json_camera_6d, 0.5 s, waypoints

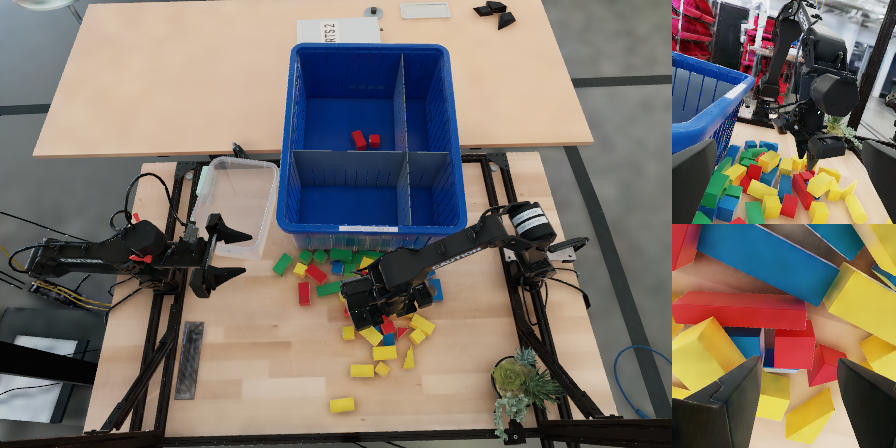R 126 224 954, 6 58 81, 94 -30 15, 38. L -198 63 853, 100 -2 -6, -2 78 -63, 80. Camera 1026, -1 -44 -90
{"right": {"position": [0.126, 0.224, 0.954], "rotation": [-0.328, -0.756, 0.566, 0.943, -0.300, 0.146], "gripper": 0.038}, "left": {"position": [-0.198, 0.063, 0.853], "rotation": [-0.058, -0.631, -0.774, -0.023, 0.776, -0.631], "gripper": 0.080}}

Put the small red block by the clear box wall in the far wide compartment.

{"right": {"position": [0.129, 0.253, 0.995], "rotation": [-0.330, -0.754, 0.568, 0.942, -0.304, 0.144], "gripper": 0.035}, "left": {"position": [-0.198, 0.064, 0.853], "rotation": [-0.058, -0.631, -0.773, -0.023, 0.775, -0.631], "gripper": 0.080}}
